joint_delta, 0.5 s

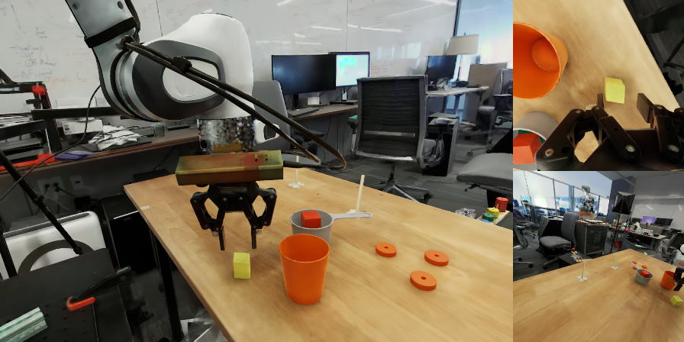R joints -26 3 28 -157 -5 159 -50, 396 25 66, 0 -1 -100, -83 55 -1, 51. Camera 207 -354 326, 50 81 -30, 84 -54 -6

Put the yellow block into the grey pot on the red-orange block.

R500505499505499498500499
